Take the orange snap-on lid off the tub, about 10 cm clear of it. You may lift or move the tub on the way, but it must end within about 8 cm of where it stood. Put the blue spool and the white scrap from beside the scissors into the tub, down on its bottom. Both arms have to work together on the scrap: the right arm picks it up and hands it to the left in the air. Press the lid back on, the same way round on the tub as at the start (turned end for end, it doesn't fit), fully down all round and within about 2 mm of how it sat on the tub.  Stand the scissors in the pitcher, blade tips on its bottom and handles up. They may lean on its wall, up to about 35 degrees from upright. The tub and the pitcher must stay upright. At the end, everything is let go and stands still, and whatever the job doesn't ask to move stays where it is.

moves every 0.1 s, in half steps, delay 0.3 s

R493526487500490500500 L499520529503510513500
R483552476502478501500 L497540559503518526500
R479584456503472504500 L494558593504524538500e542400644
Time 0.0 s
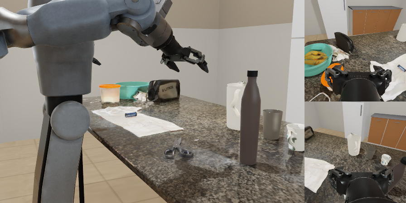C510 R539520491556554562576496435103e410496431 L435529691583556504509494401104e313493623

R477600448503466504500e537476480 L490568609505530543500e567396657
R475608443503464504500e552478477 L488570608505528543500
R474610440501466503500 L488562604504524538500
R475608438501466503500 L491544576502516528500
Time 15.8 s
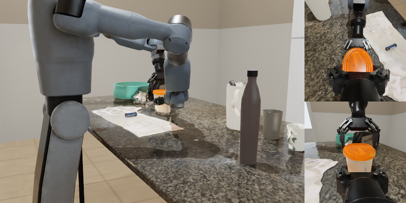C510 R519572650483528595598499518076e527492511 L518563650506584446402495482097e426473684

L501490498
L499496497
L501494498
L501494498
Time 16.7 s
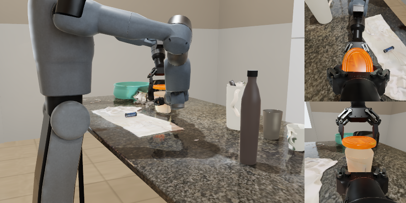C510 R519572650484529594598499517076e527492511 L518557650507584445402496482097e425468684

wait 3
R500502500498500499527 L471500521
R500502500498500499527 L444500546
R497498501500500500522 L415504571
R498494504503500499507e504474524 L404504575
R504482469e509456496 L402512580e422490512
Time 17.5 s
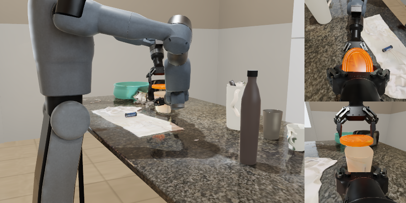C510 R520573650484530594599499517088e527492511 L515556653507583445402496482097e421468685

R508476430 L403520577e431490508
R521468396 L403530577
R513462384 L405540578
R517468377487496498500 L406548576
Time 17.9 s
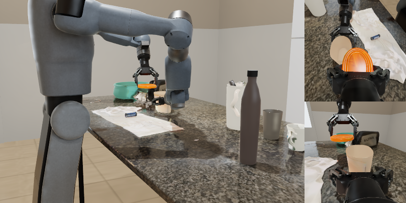C510 R521571645484529594599498517102e528487509 L496558669507583445402496482097e405467689

R515474376476492495500 L403554577
R519474377470490489500 L416562570
R518486375463488488500 L427568562e493510501
R518486375462488487500e463430426 L458574535e515510501
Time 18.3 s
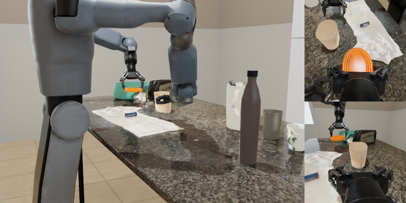C510 R525566620483537591598497520102e527475489 L476566685507583445402497483097e394469690

R521486374462488486500e459440430 L483574516
R520486376463488488500 L498554499
R519486377462488487500 L493538501
R522488377462488486500 L496518503
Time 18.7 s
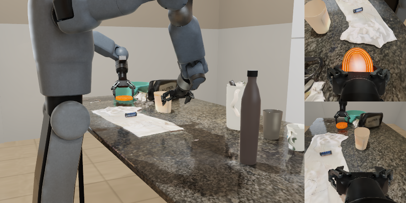C510 R529565593480563575595495530102e520459473 L465580695507583445402497482097e392471690

R519490377462488486500 L497508501
R521500378462488487460
R521508383462488487460e479476483
R525526383462494486460e484490483
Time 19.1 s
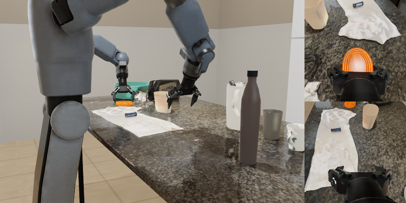C510 R534564565482584550591496541102e513449464 L465586695507583445402496482097e395474690

R523536391467500486460
R520546398469500487470
R520550407471500486483
R512540432479500492495
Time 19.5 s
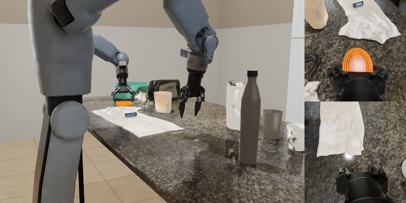C510 R541568540490597522588498547054e509444461 L464586695507583445402496482097e395474690

R501530453486500497500
R501514476492500498500
R495504493
R494502499
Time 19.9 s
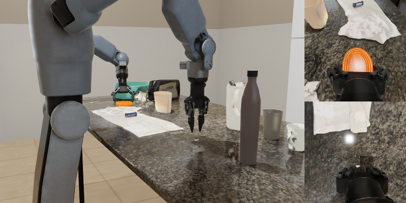C510 R545577523499600504588499547031e510443462 L464587695507583445402496482097e395474690

R494502499
R494502499
R494502499
R496500503
hold
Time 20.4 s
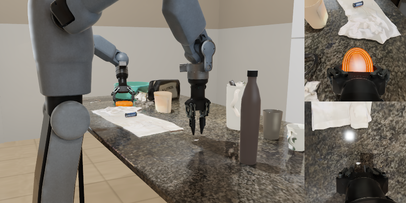C510 R546578521500600501588499547031e510443463 L464587695507583445402496482097e395474690

hold
hold
hold
L500500500500502500514
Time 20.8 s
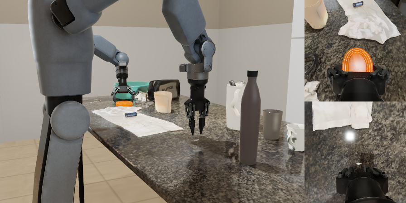C510 R545578521500600501588500547031e510442463 L464587695507583445402496482097e395474690

L500500500500502500506
L498500499500500500505
hold
hold
hold
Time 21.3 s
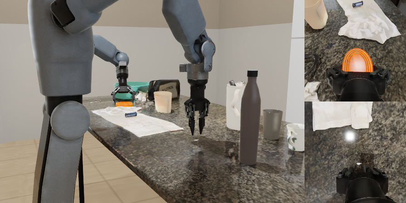C510 R545578521500600501588500547031e510442463 L465587695506583445402496483101e395474690

hold
L498474513
L496448527
L507440490
L513444444
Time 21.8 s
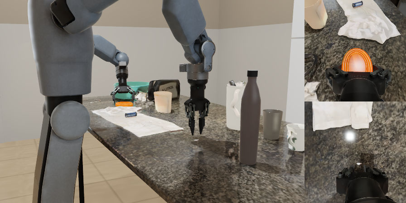C510 R545578521500600501588500547031e510442463 L464586695506583445402496483102e394473690

L518444397
L522444381
L521452383500498500460
L519460391499492502460
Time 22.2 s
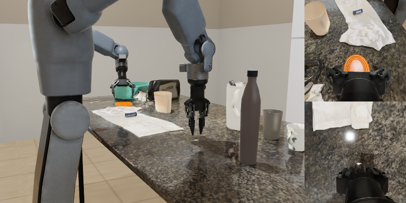C510 R545578521500600501588500547031e510442463 L464575690506584446402495481102e388470689

L513476406502470505460
L511488420504452509472
L506494425504450511484
L507496423502450510493
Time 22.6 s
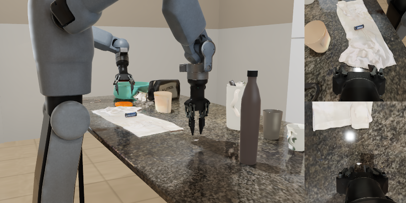C510 R545578521500600501588500547031e510442463 L469567669510584447404494472067e378468688

L507496428504448511500
L505498428504448511500
L505496427504448511500
L503500428503448513500
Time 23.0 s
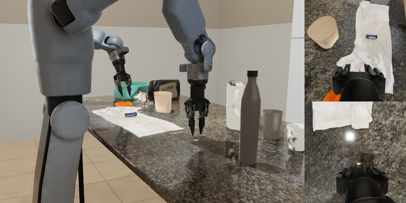C510 R545578521500600501588500547031e510442463 L470566656522588457425488435046e369469686

L502500443510434516500e586352498
L488504452513426522500e590376494
L481508444513424524500e614396492
L479510434512424526500e644406485
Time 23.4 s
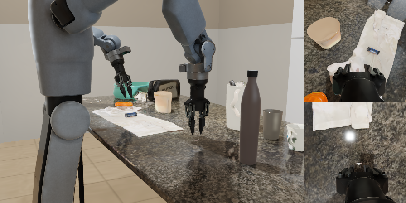C510 R545578521500600501588500547031e510442463 L474565640531588465450484415046e373461686

L478512428511424528500e667420479
L479514427511424528500e681444470
L480514423510428525500e681474465
L487510424508434520500e663514470
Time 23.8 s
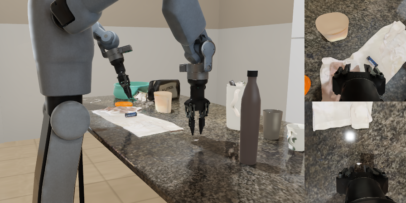C510 R545578521500600501588500547031e510442463 L477564631534592480486484402046e388446685

L498504432504450513500
L506502443504454511500
L504506453498464508500e549640509
L504506462497478505500
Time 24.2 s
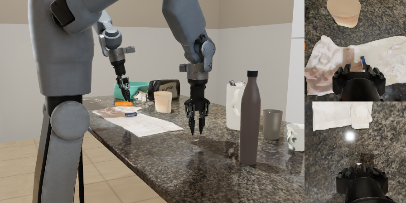C510 R545578521500600501588500547031e510442463 L475565615524597504542493410046e422443679

L504502484499490502500
L503502495
hold
hold
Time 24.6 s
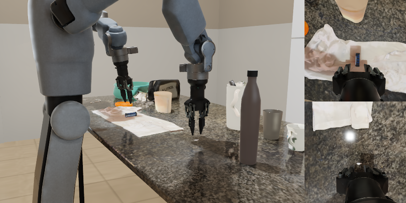C510 R545578521500600501588500547031e510442463 L476566607517598509561496421046e433467681

L508530506
L513560513499502502500
L508564515
L508554511e500542500
L506546505e500540500
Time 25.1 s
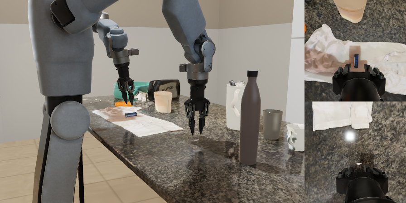C510 R545578521500600501588500547031e510442463 L478570608518598508561496421046e433469681

L501540503
L501522503500500500460
L497508501500500500460
L500502500500500500467
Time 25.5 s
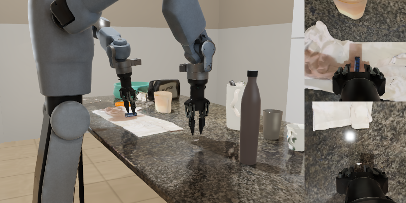C510 R545578521500600501588500547031e510442463 L480580610517598508561496421046e434476681

L498502499500500500481
L498502499500500500481
L498502499500500500481
hold
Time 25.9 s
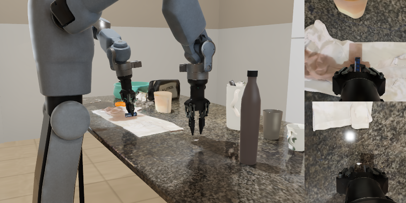C510 R545578521500600501588500547031e510442463 L480582610517598508561496421019e433476681

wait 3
L505464507500500496490
L513430515503500490490
L525398521502502487490
L524388523501502489490
L533404532504514488490
L535426533505530489490
L535456538506544492490
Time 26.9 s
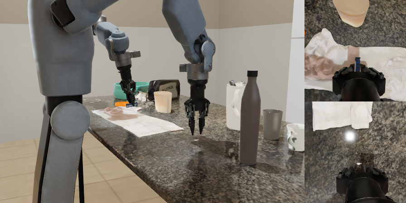C510 R545578521500600501588500547031e510442463 L482568613522597509560494421019e427470683

L539476542506554492490
L537492547507556495490
L536494549507556495490
L536496549508556497490
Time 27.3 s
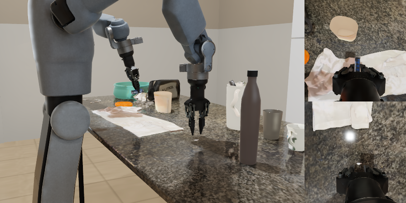C510 R545578521500600501588500547031e510442463 L488555620531595505536493407019e416464687

L537496552510554498490e490370475
L538492555510554498490
L538488568512560499490e525332437
L537490574513562502490e522394451
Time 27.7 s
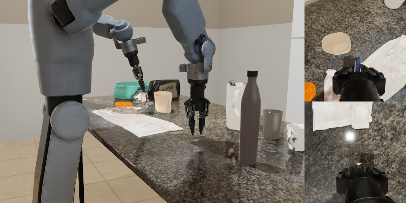C510 R545578521500600501588500547031e510442463 L495555629534594495492497400019e407459687

L538490575512564504490e527438464
L540492572509564504490
L543492566507560504490
L546492561505554503490e560472465
